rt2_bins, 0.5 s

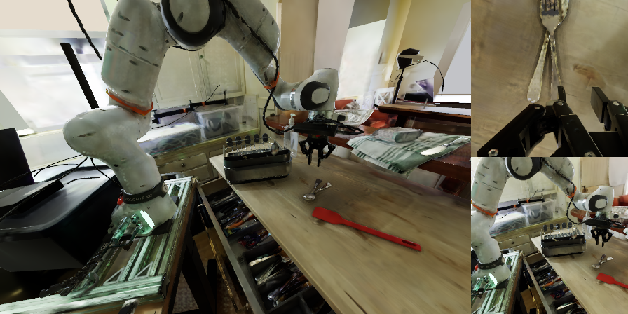R 650 84 116, -4 -6 -100, -65 76 -2, 29. Camera 291 -451 451, 5 90 -43, 99 -11 -11

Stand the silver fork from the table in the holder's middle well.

0 135 127 112 128 129 136 168
